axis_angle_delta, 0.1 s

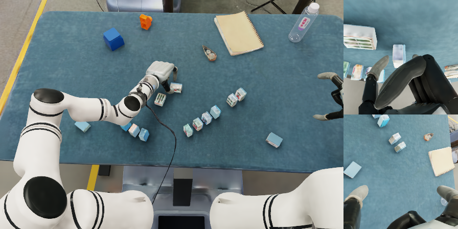R 324 -396 220, 45 44 -77, 87 -3 49, 100, tips 3 71 143, -1 162 136, -16 84 83, -30 82 71, -46 85 63. L 475 34 28, -11 -63 -77, 99 -17 0, 44, tips 20 87 128, 37 127 143, 35 81 84, 45 81 68, 59 83 57. Camera -4 7 856, 39 3 -92, 2 -100 -3

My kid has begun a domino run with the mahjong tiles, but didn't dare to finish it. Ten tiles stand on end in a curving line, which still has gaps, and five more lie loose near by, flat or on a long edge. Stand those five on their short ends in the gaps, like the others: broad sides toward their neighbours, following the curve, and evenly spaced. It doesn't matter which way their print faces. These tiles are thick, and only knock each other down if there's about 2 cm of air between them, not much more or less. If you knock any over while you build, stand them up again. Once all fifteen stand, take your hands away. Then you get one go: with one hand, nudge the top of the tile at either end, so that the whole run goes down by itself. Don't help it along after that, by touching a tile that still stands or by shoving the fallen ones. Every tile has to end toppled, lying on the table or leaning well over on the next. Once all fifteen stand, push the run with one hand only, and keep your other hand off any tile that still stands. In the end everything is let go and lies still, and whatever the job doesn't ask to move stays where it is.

left position: -0.1 0.1 -1.1; rotation: 0.25 0.96 0.15 0.3; gripper: 4.0; thumb: 0.0 0.0 0.0; index: 0.0 0.0 0.0
